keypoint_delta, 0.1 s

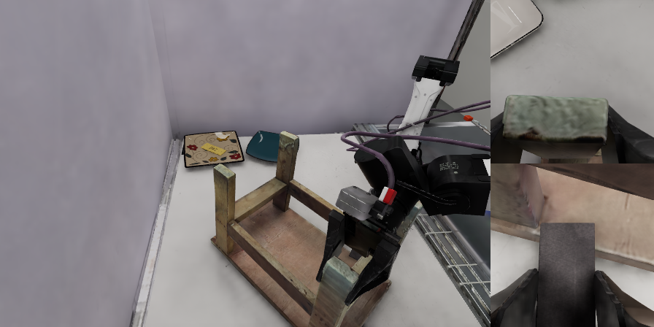R 296 608 447, -51 43 -74, -83 -4 55, 37. L 137 415 233, -69 32 -65, -68 2 73, 48. Camera 644, 0 61 79, 100 0 0

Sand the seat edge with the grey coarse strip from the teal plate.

R450506544435502548501505514 L500500500529499469471501531
